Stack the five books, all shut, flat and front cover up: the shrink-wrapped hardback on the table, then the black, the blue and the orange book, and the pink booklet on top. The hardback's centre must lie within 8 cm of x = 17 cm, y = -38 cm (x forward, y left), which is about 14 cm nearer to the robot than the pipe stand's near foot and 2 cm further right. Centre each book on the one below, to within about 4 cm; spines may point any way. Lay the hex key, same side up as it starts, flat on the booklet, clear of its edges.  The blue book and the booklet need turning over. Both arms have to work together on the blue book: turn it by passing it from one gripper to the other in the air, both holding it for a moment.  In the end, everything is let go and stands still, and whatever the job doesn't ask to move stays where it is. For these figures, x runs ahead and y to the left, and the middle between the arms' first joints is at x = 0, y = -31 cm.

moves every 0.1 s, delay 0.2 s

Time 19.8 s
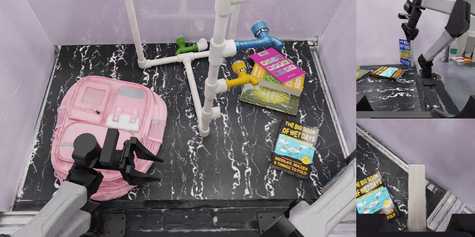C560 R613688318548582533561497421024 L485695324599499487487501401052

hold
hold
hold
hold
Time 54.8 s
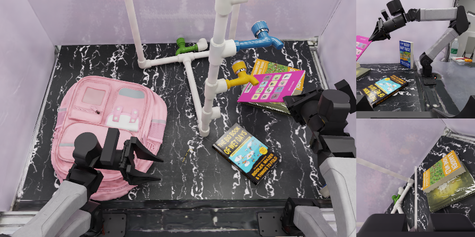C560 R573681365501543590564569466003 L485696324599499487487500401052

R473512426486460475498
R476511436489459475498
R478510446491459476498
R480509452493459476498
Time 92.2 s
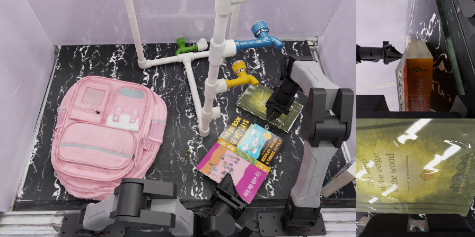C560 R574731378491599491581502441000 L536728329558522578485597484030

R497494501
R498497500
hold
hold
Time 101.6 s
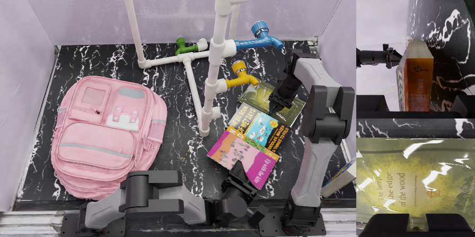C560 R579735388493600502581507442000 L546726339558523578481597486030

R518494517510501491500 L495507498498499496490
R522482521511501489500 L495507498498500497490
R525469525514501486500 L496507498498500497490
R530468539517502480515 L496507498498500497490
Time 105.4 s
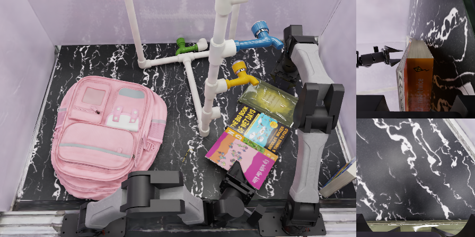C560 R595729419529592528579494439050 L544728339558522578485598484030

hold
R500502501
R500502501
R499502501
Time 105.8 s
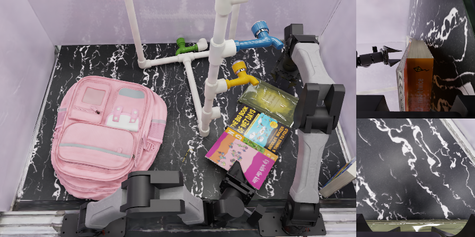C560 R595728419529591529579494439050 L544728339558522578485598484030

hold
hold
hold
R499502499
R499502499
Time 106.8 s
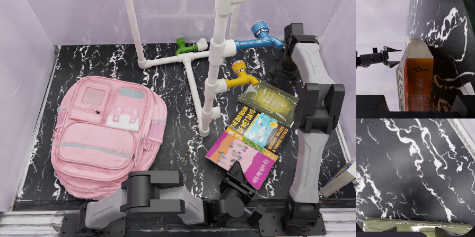C560 R593728421523591534587496451065 L544728339558522578485598484030

R451502508505448504500
R450503503506448504500
R452504500507448504500
R454501499509449503500
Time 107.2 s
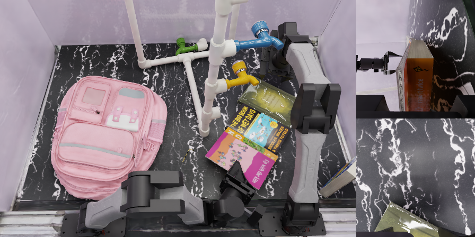C560 R582728424501590543600501496073 L544728339558522578485598484030

R453499500511449503500
R452498499514450504500
R451497499515450504500
R452497498517453504500
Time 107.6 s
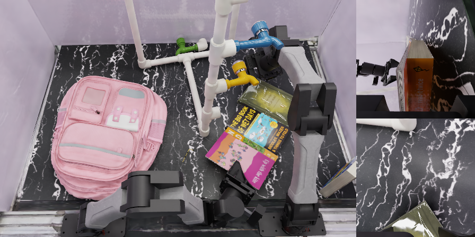C560 R569729424476586544590503543073 L544728339558522578485598484030

R453496499518456505500
R468508498512472503500
R483518499506486502500
R493522498502495501500
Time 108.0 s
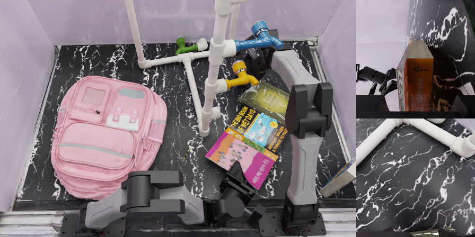C560 R557729423454579542565498576073 L544728339558522578485598484030

R497523497
R495518498499498501500
R494515500
R501512496
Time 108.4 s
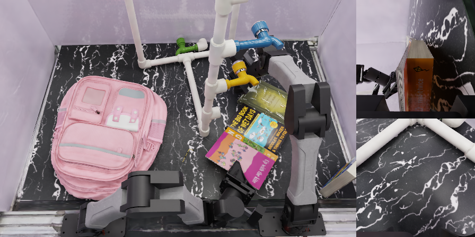C560 R556734422453578541563497578073 L544728339558522578485598484030

R508513489
R514517482495499498500
R518515479493501495500
R525509479489501489500
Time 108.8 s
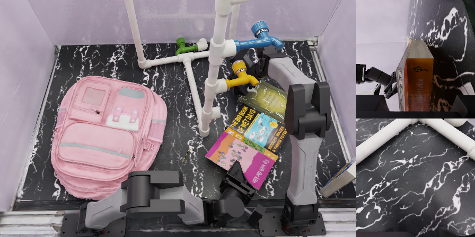C560 R557737420452578540562497579073 L544728339558522578485598484030

R533509473484502483500
R540507469479501478500
R545508468476501474500
R545513470475500473500
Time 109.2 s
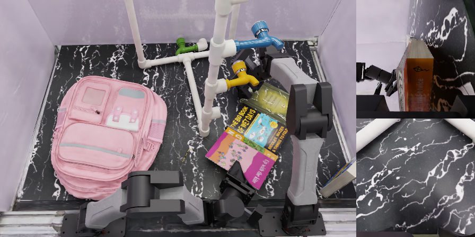C560 R561734418459584536561496579073 L544728339558522578485598484030

R541520470474499474500
R530524473477499479500
R521522479482499484500
R511519483487499491500
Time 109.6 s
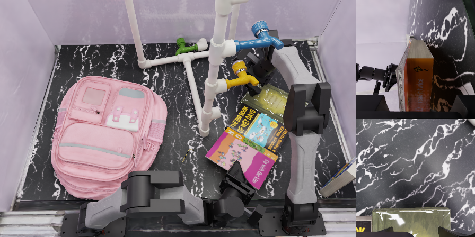C560 R572732416479595525560492579073 L544728339558522578485598484030

R505517489491500496500
R493515493493499500500
R484514497494498502500
R484507496493499502500
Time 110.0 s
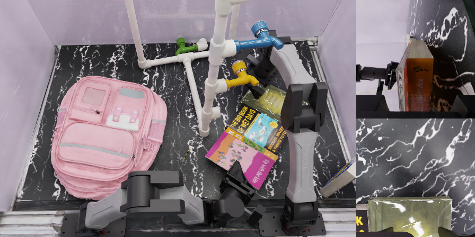C560 R575732415484597520560493580073 L544728339558522578485598484030

R484501492491499501500
R487496493492498500500
R491493495494498499500
R524500489494497496500
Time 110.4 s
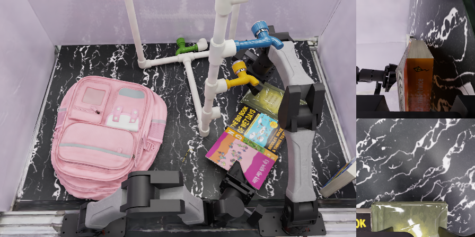C560 R571727418483596522558492581073 L544728339558522578485598484030

R556509481493497493500
R579515466491498490500
R594507460493499490500
R590496457497498490500
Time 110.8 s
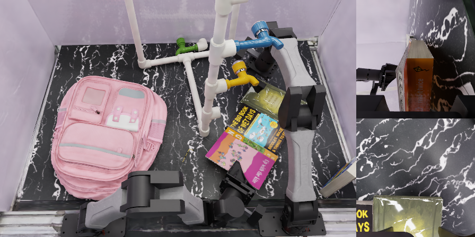C560 R581728413485597516557495582073 L544728339558522578485598484030

R580492457500496490500
R568497449498496491500
R562504442496496492500
R546508446495497494500
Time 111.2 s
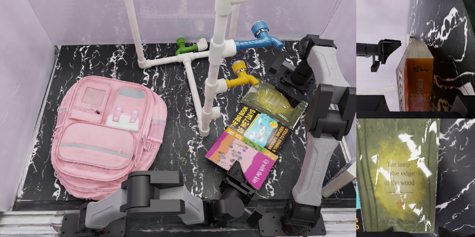C560 R610726396492599512559495580073 L544728339558522578485598484030

R533508452494499496500
R519505474497498497500
R509503490499498497500
R502502499499497498500
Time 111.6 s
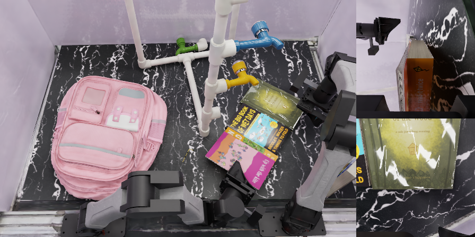C560 R622728379495600506561498580073 L544728339558522578485598484030

R500502500
R500503498
R499503498
R499503498
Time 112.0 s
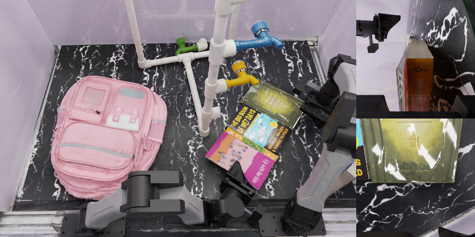C560 R623727379496600507559496580073 L544728339558522578485598484030

R499503498
R499503498
R499503498
R499503497
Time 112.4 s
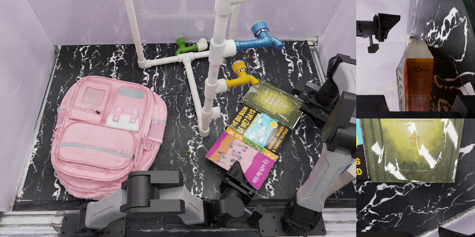C560 R623727379497600507558496581073 L544728339558522578485598484030

R499503498
R499503498
R499502498
R499502498
R490502499499502501500
R482502501500505500500
R467502504501505500500
R457500508503505500500
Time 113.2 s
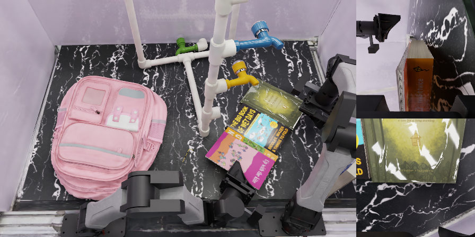C560 R621728379497600505558497581073 L544728339558522578485598484030

R470506510505504499500
R487511511506503499500
R500511509506504499500
R506510507506504499500
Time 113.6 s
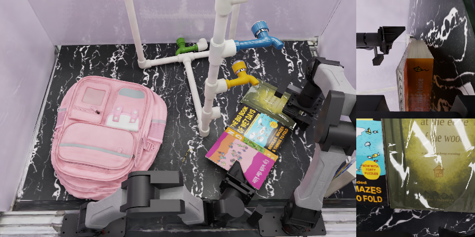C560 R608733379497600502557501582073 L544728339558522578485598484030

R505508506504504499500
R504506503503504500500
R498503509503504500500
R491502514503504500500
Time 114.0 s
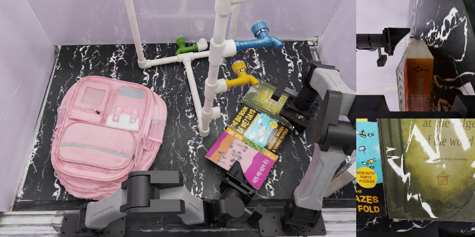C560 R608736379497600504558499582073 L544728339558522578485598484030

R489501518504503501500
R489501522506502501500
R489499527507502502500
R488498530508503502500
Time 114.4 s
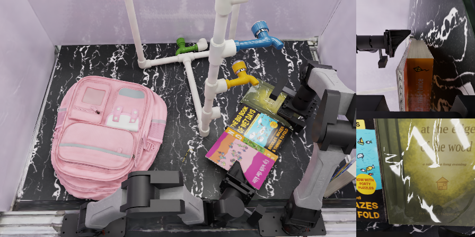C560 R606736380497600504559498581073 L544728339558522578485598484030

R484498535507503502500
R480499536506502503500
R478500539506502503500
R477501538506503503500
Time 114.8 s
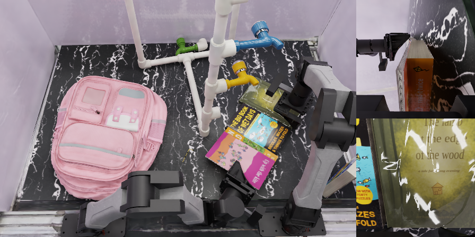C560 R604735385499600505559497580073 L544728339558522578485598484030

R480502533506502504500
R483502528506502504500
R488502520505502504500
R491502516504501504500
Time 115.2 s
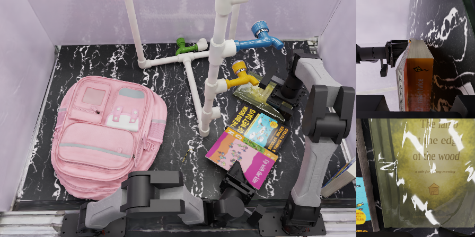C560 R600735393500600507559495580073 L544728339558522578485598484030

R497501505501502502500
R503501494497502501500
R505494492497502501500
R508486490497502502500
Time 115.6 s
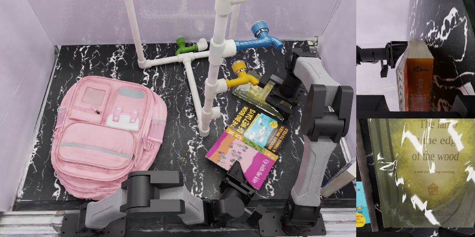C560 R599735393499600506559495580073 L544728339558522578485598484030

R504478496500503503500
R502471504504504504500
R475474533515505513500
R448481557524506522500
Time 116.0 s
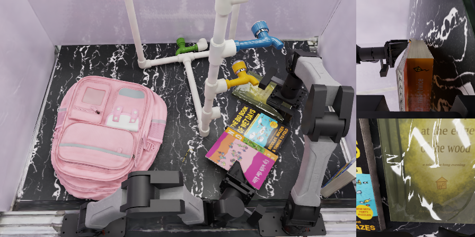C560 R600733390499600501560500580073 L544728339558522578485598484030

R429484569528505528500
R416485574529503531500
R413485576528502532500
R416486577527502532500
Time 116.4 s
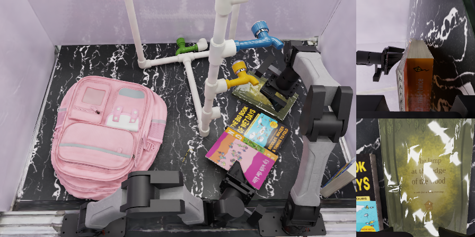C560 R585730403480596521563496578073 L544728339558522578485598484030

R421490575525501532500
R424491573523501531500
R438494556518500525500
R450494542513499519500
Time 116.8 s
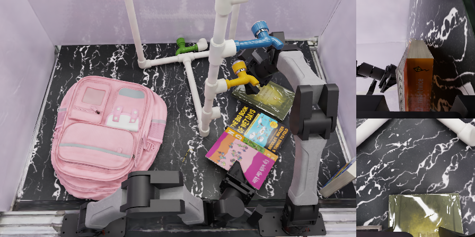C560 R561730422456580540564497577073 L544728339558522578485598484030

R470491527509499513500
R484490520506500509500
R493490515505501506500
R496491513504501505500
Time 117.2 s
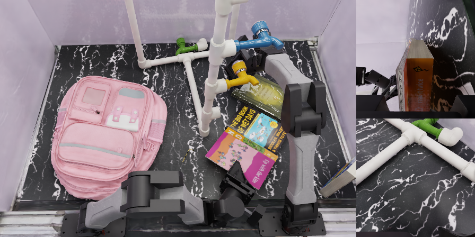C560 R549731429446570546563498577073 L544728339558522578485598484030

R497493511503500504500
R497494510503500504500
R498495508503500503500
R499498505
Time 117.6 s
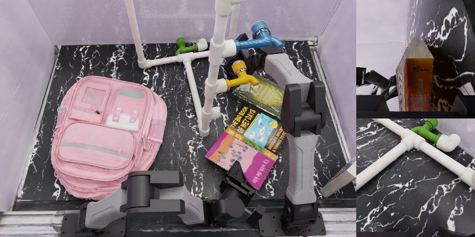C560 R548729431444568547563498577073 L544728339558522578485598484030

R500500502
hold
hold
hold
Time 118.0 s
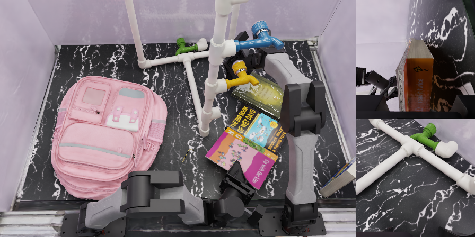C560 R547729432443566549563498578073 L544728339558522578485598484030

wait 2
R505511494496499495500
R508522489493497490500
R507525490494498491500
R505524492495499494500
R503518495497499496500
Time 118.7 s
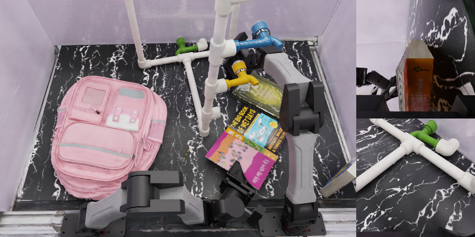C560 R548732432444569546562498578073 L544728339558522578485598484030

R500514496498499497500
R507511492498499496500
R514508487499499496500
R519510483497500495500
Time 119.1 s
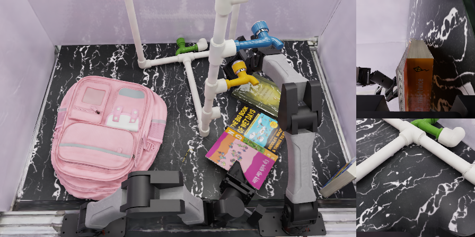C560 R549735432445570545562499579073 L544728339558522578485598484030

R522510480495502493500
R530507477492503490500
R539510471487504486500
R546508468484503482500
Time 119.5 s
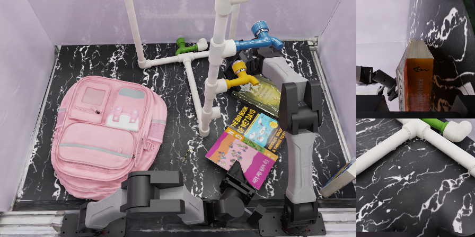C560 R550738430444571543560498580073 L544728339558522578485598484030

R551506465482503480500
R552505468482502479500
R548505471483501480500
R538506477486501483500
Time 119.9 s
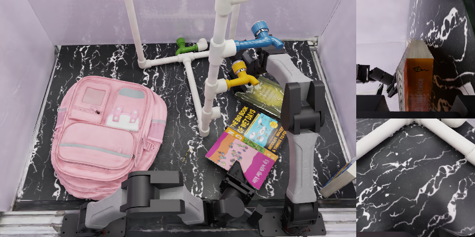C560 R559737426453580538561498580073 L544728339558522578485598484030

R530507481489500486500
R522508483491500490500
R518509486493500493500
R507506488494499496500
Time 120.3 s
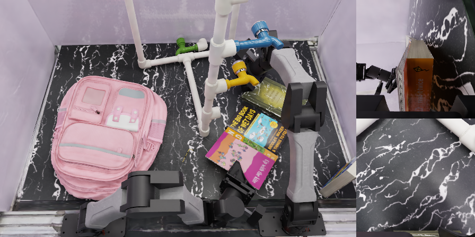C560 R564735425460585534560497580073 L544728339558522578485598484030

R498503491495498498500
R498496489494498497500
R499490488494499496500
R501481489494502497500
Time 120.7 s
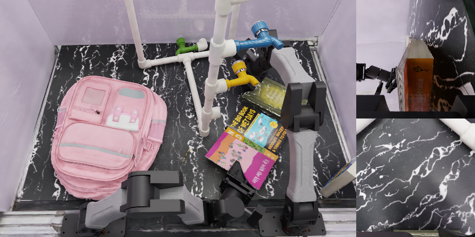C560 R564735425461586532560498580073 L544728339558522578485598484030

R500476490494504497500
R506484479486518498485
R512494466478532498485
R517503454472541498478
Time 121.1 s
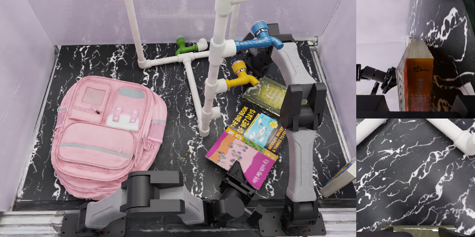C560 R564727426462586533564498577064 L544728339558522578485598484030

R519502450470545497492
R520497450471547496474
R521489453474548495493
R519485456477548495476
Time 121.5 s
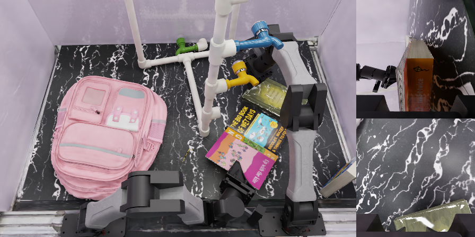C560 R567730415473594522588515545036 L544728339558522578485598484030

R517481458479548494494
R516479463481548494485
R516480467483547494500
R518487468483546495492
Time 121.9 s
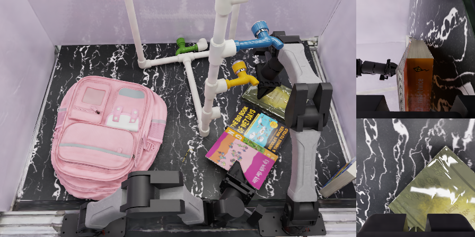C560 R572731404483598508599517497009 L544728339558522578485598484030

R519494467483545496500
R518496470485536497500
R515495474489527497500
R509490485495515497500
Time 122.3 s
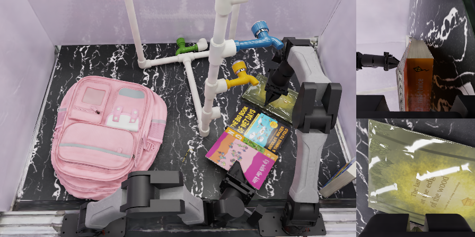C560 R577732395487599496588509453000 L544728339558522578485598484030

R504486491499508497500
R502483496501503497500
R502483495502501497500
R502484496502500497500
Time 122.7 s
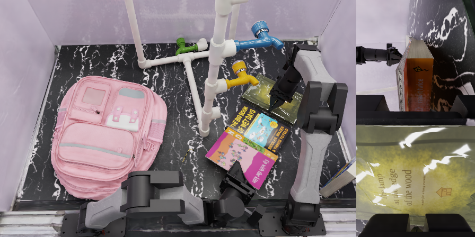C560 R579734392487599491581506442000 L544728339558522578485598484030

R502484496502500497500
R502486496502500498500
R502492496
R501498496
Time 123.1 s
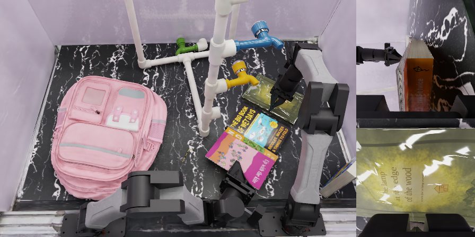C560 R580730393489599494581506441000 L544728339558522578485598484030

R500503496
R499504497
R500504497
R500503499
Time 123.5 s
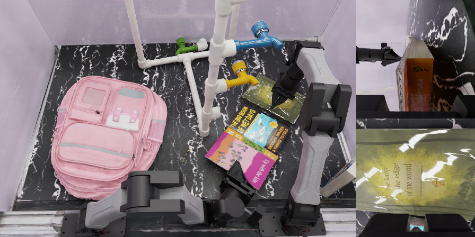C560 R580729392489599494581506441000 L544728339558522578485598484030

R500503500
R499503500
R500503500
R500503500
R500503500
R499502500
R499502500
R500502500
R500502500
R500502500
R498510500501500500500
R497515500
R497518501502500500500
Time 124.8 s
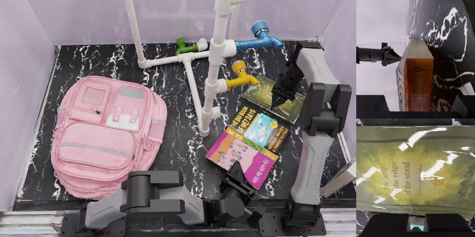C560 R580730391489599493581505441000 L544728339558522578485598484030

R497513505504500500500
R498510507504500499500
R497507506504500500500
R498505506503500500500
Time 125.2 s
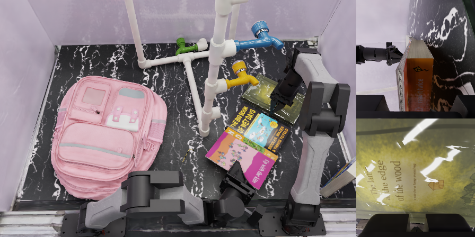C560 R580736389489599491581504441000 L544728339558522578485598484030

R497506505
R497506504
R497508503
R498507504
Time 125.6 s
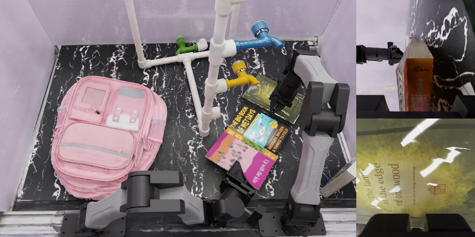C560 R580737389489599491581504441000 L544728339558522578485598484030

R499506506
R499504508503500499500
R500504508503500499500
R500504508503500499500
